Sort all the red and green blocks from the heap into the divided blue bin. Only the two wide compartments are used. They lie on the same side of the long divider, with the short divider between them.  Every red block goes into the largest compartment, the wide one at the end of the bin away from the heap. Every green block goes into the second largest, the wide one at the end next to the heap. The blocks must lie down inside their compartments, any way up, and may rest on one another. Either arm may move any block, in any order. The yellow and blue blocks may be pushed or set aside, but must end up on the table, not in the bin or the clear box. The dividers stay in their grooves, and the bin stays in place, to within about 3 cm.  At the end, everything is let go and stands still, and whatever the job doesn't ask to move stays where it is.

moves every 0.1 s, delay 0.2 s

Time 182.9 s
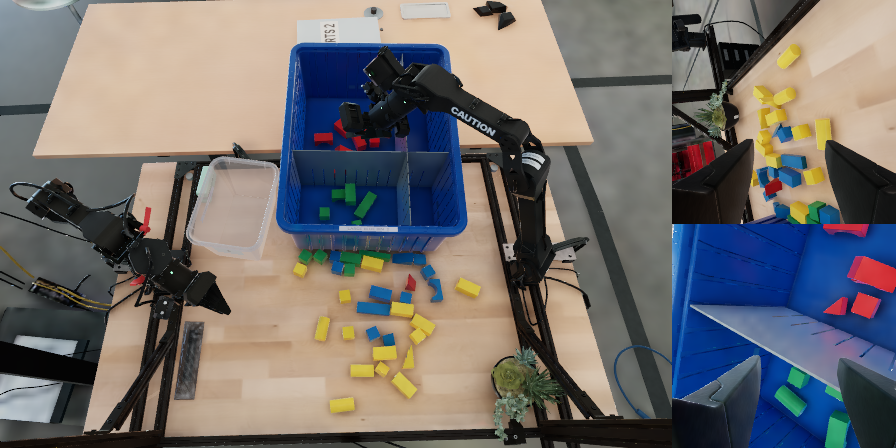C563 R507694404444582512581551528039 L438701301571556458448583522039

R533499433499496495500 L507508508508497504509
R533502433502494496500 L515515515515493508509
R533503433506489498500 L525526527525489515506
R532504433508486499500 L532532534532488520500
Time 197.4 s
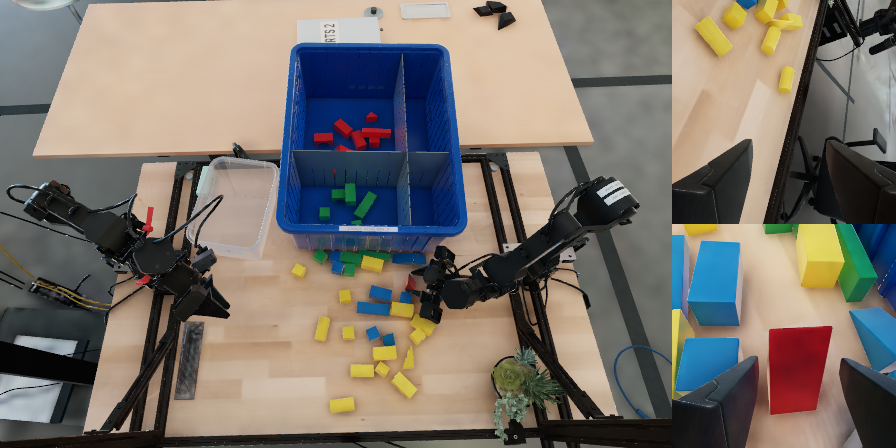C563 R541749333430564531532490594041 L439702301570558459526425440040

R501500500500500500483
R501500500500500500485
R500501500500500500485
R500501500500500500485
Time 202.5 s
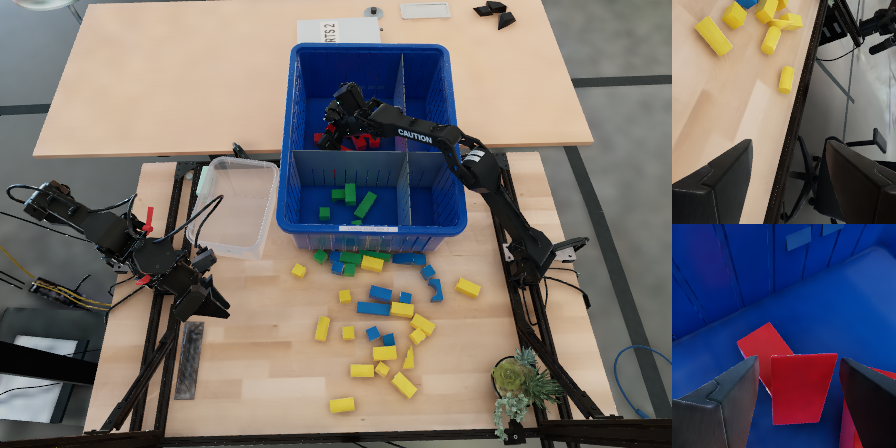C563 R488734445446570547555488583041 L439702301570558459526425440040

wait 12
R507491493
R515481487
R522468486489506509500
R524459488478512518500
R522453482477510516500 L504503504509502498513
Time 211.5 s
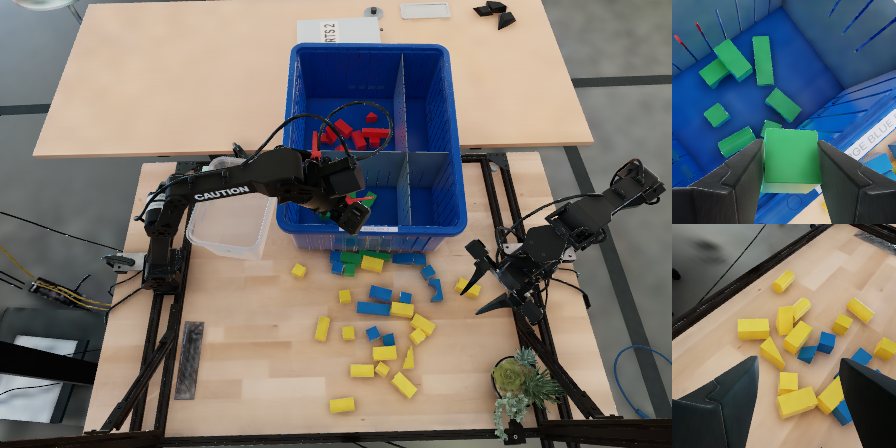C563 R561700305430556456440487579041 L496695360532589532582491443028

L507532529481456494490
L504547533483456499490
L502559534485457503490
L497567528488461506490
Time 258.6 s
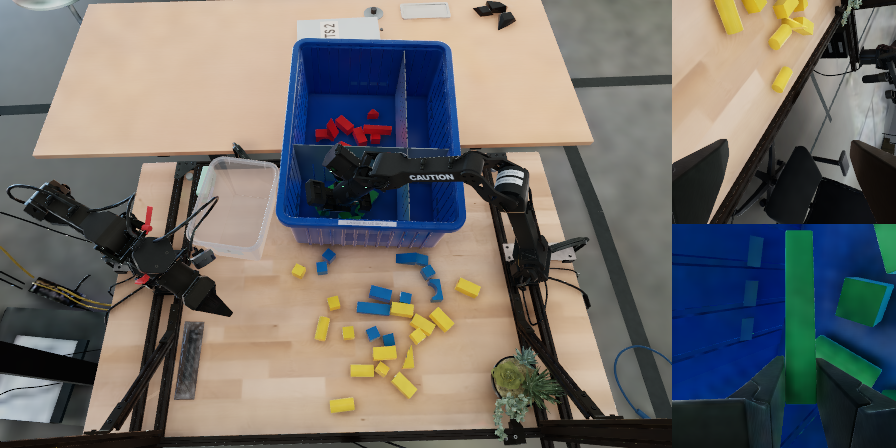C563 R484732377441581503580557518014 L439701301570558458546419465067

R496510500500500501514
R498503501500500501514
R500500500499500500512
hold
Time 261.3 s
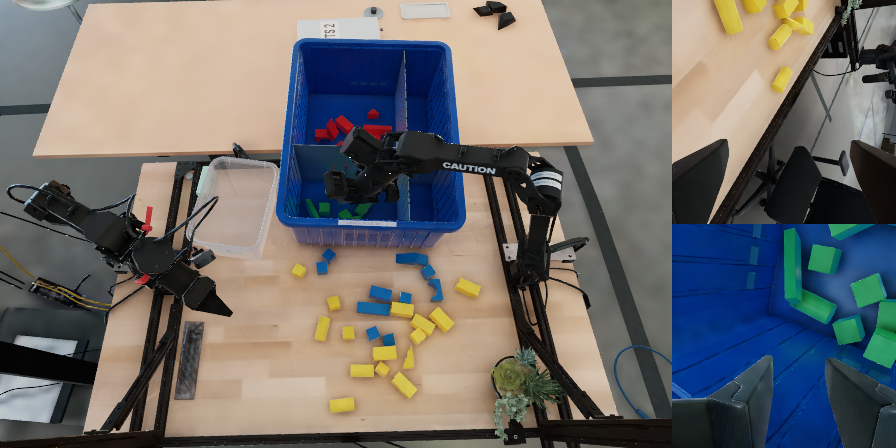C563 R501708369451587503586547520026 L439701301570558458546419465067

R546477456504491499500
R547488450504490501500
R546500447504488503500
R545505445504486505500
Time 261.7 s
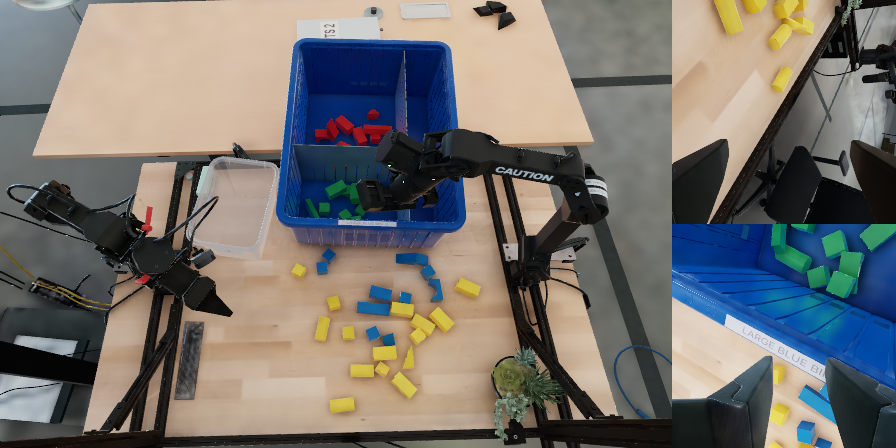C563 R519694354454589503585543531026 L439701301570558458546419465067

R544509445503482509500
R544509445503480512500
R543510446500477516500
R543510446497475519500
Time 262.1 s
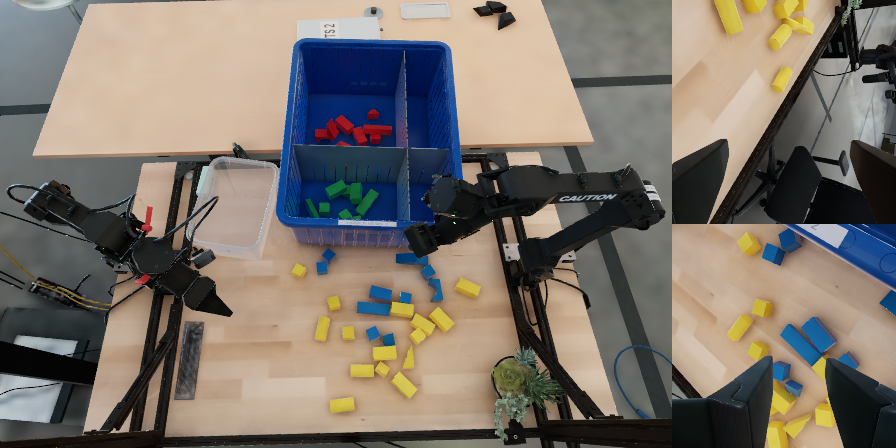C563 R538696332445584496571549551026 L439701301570558458546419465067

R538508453494477518500
R534507458492479516500
R525505471493484513500
R519504478494487510500
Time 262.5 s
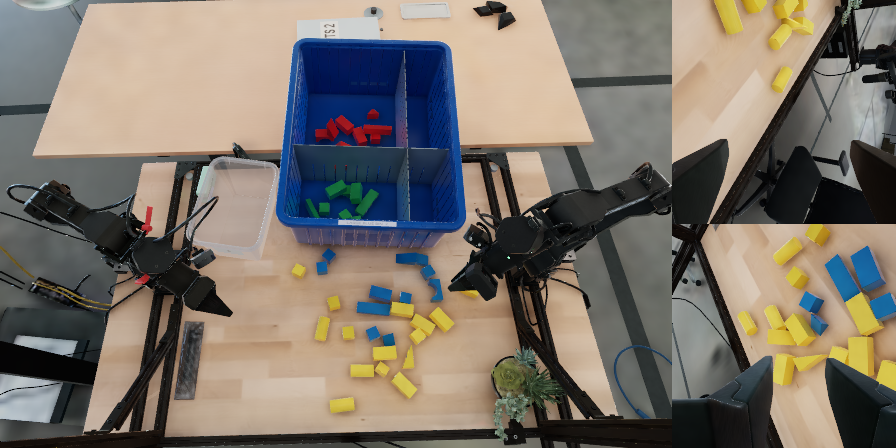C563 R554699312432568471538566565026 L439701301570558458546419465067

R509501489497493505500
R503500496499497501500
hold
hold
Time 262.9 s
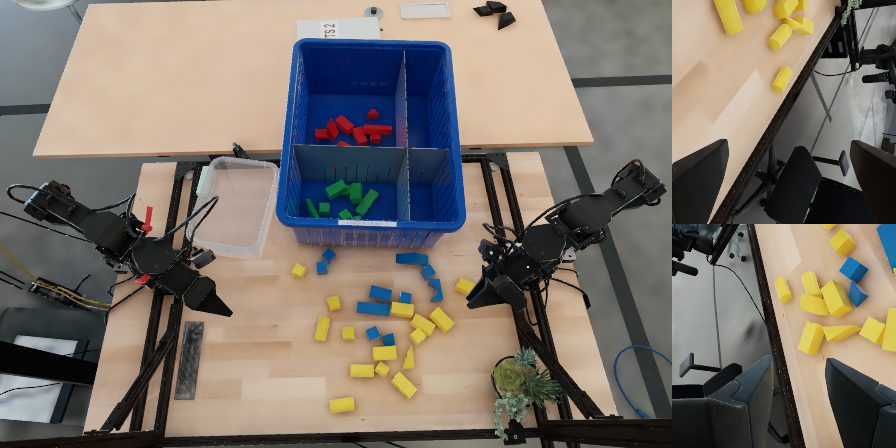C563 R561700305430557457521574564026 L439701301570558458546419465067

hold
hold
hold
hold
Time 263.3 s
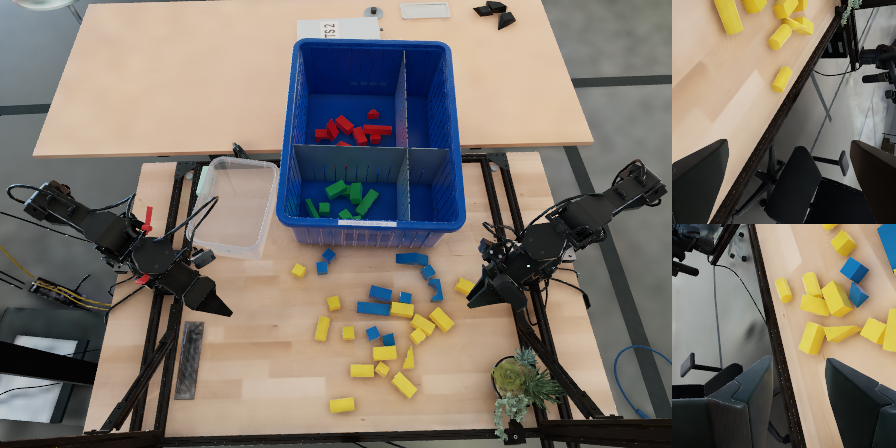C563 R561700305430557456521574564026 L439701301570558458546419465067

hold
hold
hold
hold
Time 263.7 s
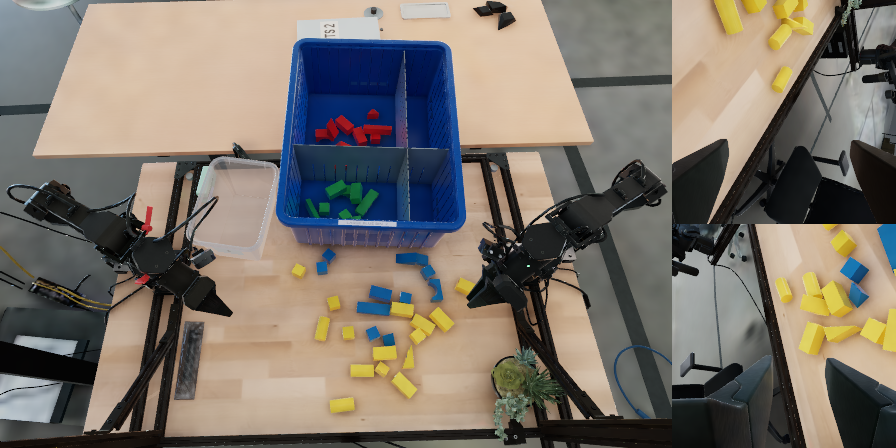C563 R561700305430557456520574564026 L439701301570558458546419465067

hold
hold
hold
hold
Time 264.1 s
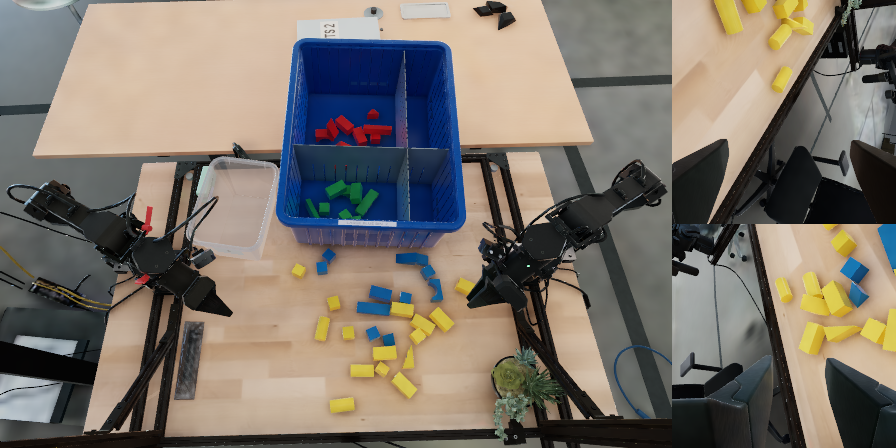C563 R561700305430557456520574564026 L439701301570558458546419465067

done
